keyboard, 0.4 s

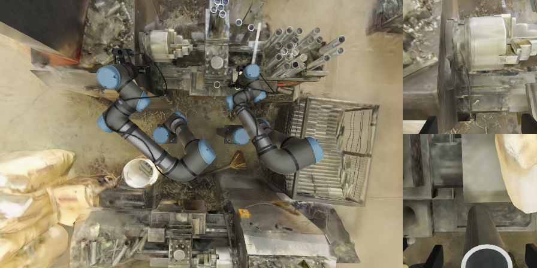R 273 1088 281, 0 100 0, 100 0 -2, 88. L -323 805 311, 1 88 48, 100 0 -2, 88. Camera 2145, 1 100 -6, 100 -1 0

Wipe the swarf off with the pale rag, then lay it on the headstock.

R> r24 x1
